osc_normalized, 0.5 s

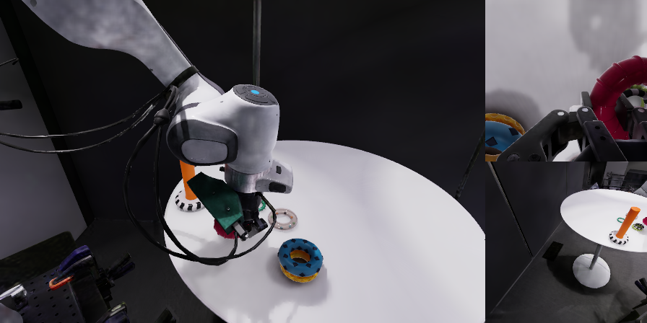R 486 -166 65, 5 18 -98, 12 98 18, 30. Camera 190 -492 494, 60 64 -48, 72 -69 -2

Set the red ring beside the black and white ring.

[0.190, 0.129, -0.055, 0.000, -0.002, -0.089, 0.99]
